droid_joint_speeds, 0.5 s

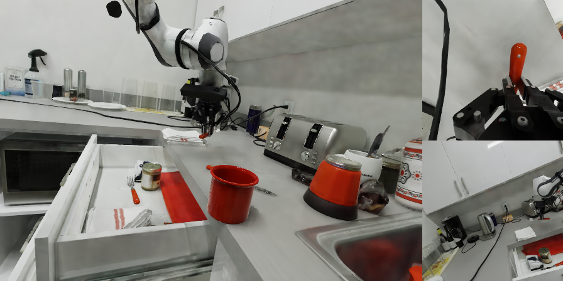R joints -21 49 16 -66 -12 128 -9, 807 -151 81, 22 0 -97, -6 100 -2, 16. Camera 128 -400 222, 92 31 -23, 35 -92 16

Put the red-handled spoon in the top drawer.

[0.00, 0.01, 0.00, 0.01, 0.01, -0.02, -0.01, 1.00]
